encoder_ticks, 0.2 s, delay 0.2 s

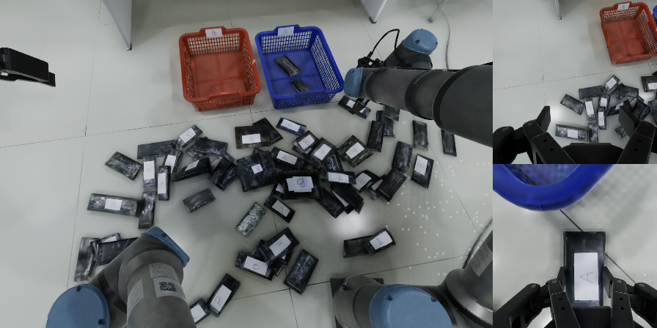R joints -91 -125 -97 -42 99 -56, 657 -413 12, 10 14 -99, 81 -58 0, 51. L joints -45 -53 -110 -85 71 40, 369 368 442, 48 3 -87, 2 -100 -2, 88. Camera 75 1 753, 42 0 -91, 0 -100 1
1010,624,942,1570,3169,1414,51,1540,1449,795,1084,2857,2501,88

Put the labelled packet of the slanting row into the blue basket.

1003,651,950,1534,3169,1407,11,1540,1449,795,1084,2857,2501,88
